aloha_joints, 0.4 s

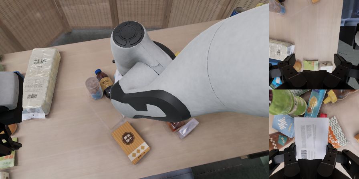R joints 35 7 -14 -139 -14 155 96, 502 -66 149, 21 -6 -98, -93 28 -22, 55. L joints 0 -41 -1 -153 1 112 44, 332 252 324, 1 2 -100, -100 -1 -1, 85. Camera 150 -1 770, 44 -9 -89, -21 -98 0
[0.004, -0.713, -0.009, -2.670, 0.014, 1.963, 0.766, 1.00, 0.615, 0.128, -0.239, -2.421, -0.249, 2.714, 1.674, 0.64]

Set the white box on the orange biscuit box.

[0.004, -0.713, -0.009, -2.670, 0.014, 1.963, 0.766, 1.00, 0.619, 0.112, -0.240, -2.424, -0.254, 2.690, 1.675, 0.47]
